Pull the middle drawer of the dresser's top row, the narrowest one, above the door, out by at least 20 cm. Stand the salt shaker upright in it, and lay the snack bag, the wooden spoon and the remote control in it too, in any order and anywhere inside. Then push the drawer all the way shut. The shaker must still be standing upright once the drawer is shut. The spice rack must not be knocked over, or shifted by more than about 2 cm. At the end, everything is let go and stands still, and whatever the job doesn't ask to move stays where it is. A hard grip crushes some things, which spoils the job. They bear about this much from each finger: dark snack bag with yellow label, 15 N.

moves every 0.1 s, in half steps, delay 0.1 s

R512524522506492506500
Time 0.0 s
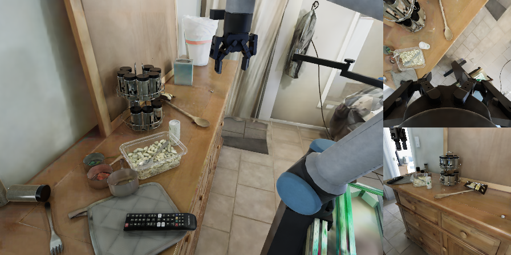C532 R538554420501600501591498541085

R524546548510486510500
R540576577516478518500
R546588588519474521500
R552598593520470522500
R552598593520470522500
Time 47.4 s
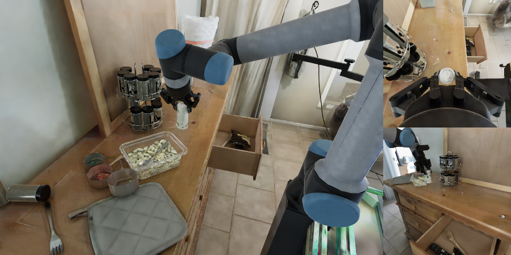C532 R505591434512586549597500476037

R519488507
hold
hold
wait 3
R532506522500484500490
R563508544500468500490
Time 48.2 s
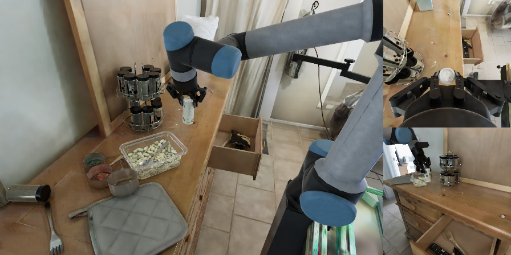C532 R508589436512587549597500477037

R601512568500448500490
R614510575500442500490
R624512582500438500490
R624510582501438501490
R624512582501438501490
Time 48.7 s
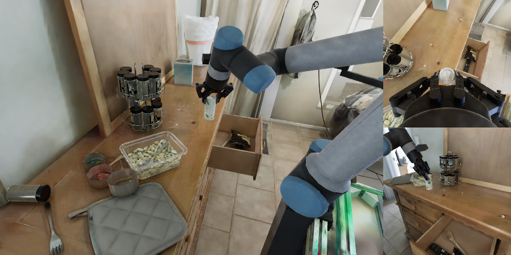C532 R533592453490587548598500521037

R624514582501438501490
R615526579500438500490
R604536577500438500490
R584560569500438500490
R570576566501438501490
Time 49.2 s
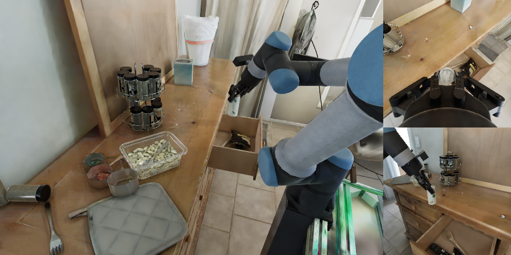C532 R558599471467587538576500565037

R550606558500438500490
R537622554500438500490
R520638546500438500490
R512642545500438500490
R499644535500458500490
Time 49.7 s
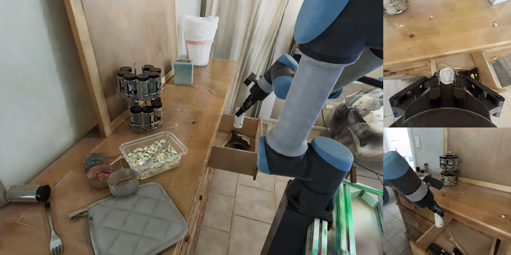C532 R566626482453586518536500593038

R491646530500476500490
R479646519
R471648513
R470634505
R475620503
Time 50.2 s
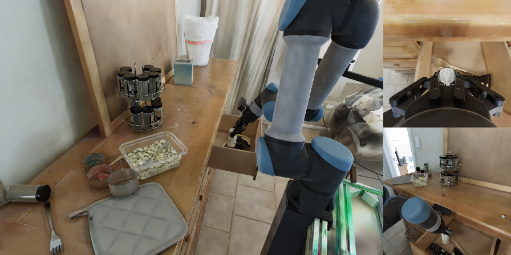C532 R562659487452586513526500596038

R486580500
R493554499
R499520499
R499510501
hold
